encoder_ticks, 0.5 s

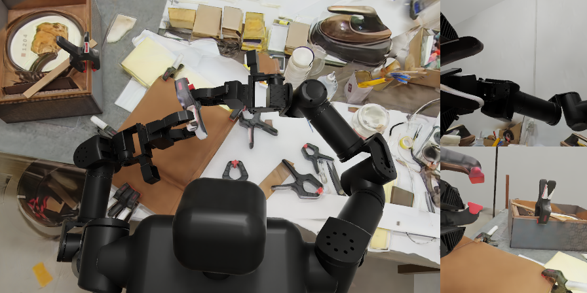R joints -60 -34 55 -88 -150 49 -24, 464 81 246, 6 95 -31, 13 -31 -94, 22. L joints -5 26 0 -103 -34 -64 -12, 377 66 284, 28 -90 35, 7 -34 -94, 69. Camera -37 5 1167, 36 0 -93, 4 -100 1
1365,1665,2670,1052,336,2604,1772,22,1995,2341,2049,876,1661,1319,1916,69

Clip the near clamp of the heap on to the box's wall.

1364,1642,2668,1043,311,2610,1765,36,1993,2354,2055,896,1671,1298,1926,56
